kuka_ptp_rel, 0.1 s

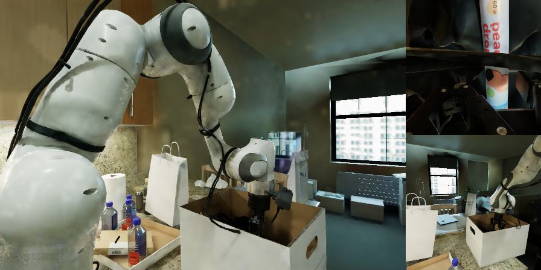R joints -12 23 2 -124 10 149 -117, 566 -84 150, 4 7 -100, -98 -17 -6, 55. Camera -101 -350 510, 81 59 0, 59 -81 -1

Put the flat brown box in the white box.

PTP_REL {A1 0.29, A2 -2.68, A3 -0.32, A4 0.17, A5 -0.74, A6 -2.47, A7 1.66}
GRIP(55.5)
